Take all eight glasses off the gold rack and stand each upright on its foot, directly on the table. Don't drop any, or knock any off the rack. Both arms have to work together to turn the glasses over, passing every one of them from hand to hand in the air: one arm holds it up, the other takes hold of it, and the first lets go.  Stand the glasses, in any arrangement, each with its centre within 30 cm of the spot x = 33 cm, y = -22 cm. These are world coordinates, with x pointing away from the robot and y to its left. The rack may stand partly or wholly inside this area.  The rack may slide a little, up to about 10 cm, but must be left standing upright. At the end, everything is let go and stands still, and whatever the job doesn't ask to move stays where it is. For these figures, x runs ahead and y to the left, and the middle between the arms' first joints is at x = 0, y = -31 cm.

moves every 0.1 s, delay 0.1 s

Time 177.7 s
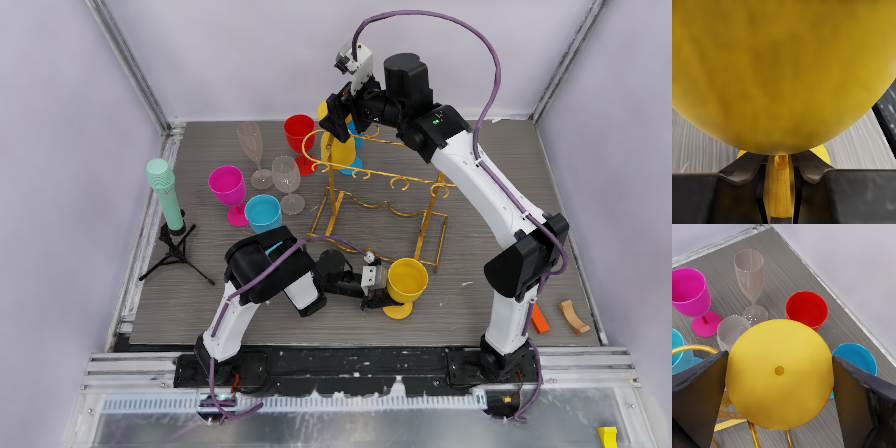C560 R493649404423528558558493581075 L534730331598510484484498401010

R502489504503501501490
R501489504
R501494503
R501500502
R501503501
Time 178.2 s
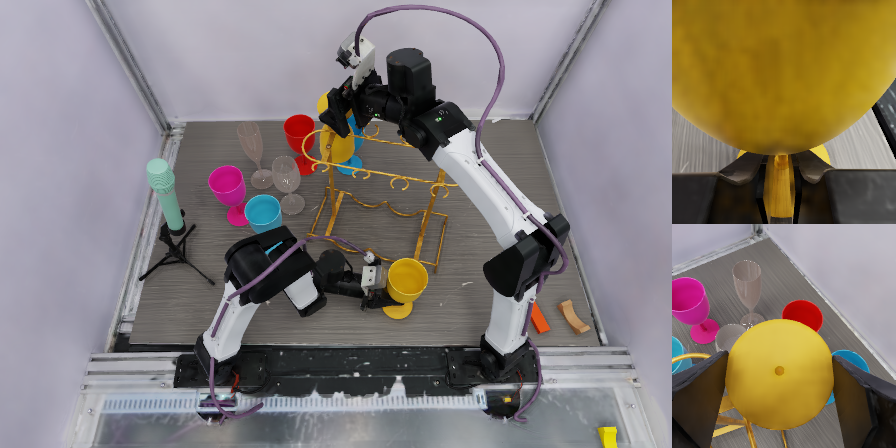C560 R493645405423525559559492581075 L534730331598510484484498401010

R501503501
R501503501
R500503501
R500503501
R500503501
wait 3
R502500503 L500500500501500500537
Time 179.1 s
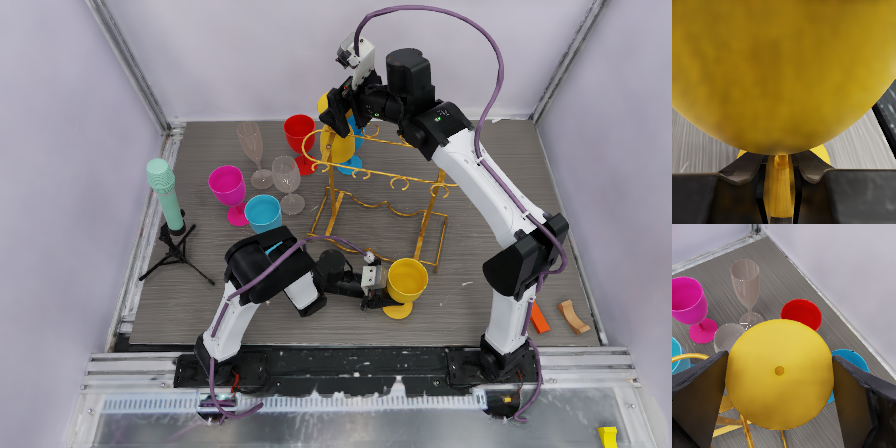C560 R493646405423525559559492580075 L534730331598510484484498401009

R504500507500501500490 L500500500501500500537
R506497514501502501490 L499498501500500500532
R507493518502503502490 L497497501
R506486517506502501490 L491491502
